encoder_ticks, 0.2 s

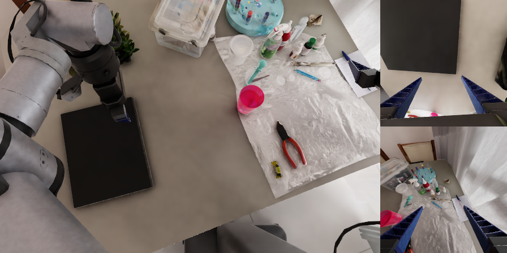R joints -10 -7 -8 -138 -15 87 -93, 437 -221 200, 80 12 -58, 14 -99 -1, 103. L joints -55 63 -52 -62 87 85 -25, 381 371 64, -18 -5 -98, 95 25 -19, 103. Camera 148 197 708, 26 0 -97, 0 -100 0
1930,1974,1961,476,1880,3035,987,103,1420,2760,1460,1338,3038,3016,1763,103

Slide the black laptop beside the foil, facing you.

1930,1974,1961,476,1880,3035,987,103,1423,2747,1456,1353,3032,3005,1768,103
